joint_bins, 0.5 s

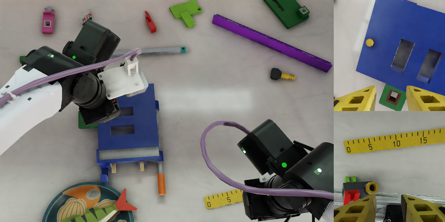R joints 36 65 52 -73 1 30, 148 -204 118, 6 3 -100, 11 -99 -2, 24. L joints -31 105 84 -49 1 37, 360 86 105, 26 -19 -95, -91 -39 -18, 30. Camera 3 2 859, 40 -5 -91, -3 -100 4

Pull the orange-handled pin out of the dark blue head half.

128 128 128 128 128 128 65 127 152 160 99 138 160 82
